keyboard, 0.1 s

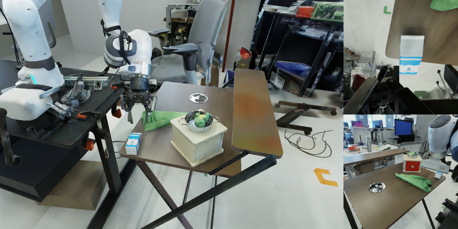R -132 489 657, -4 79 -61, 100 2 -3, 64. Camera 574, 0 58 82, 100 0 0

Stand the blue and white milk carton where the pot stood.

> a2 s1
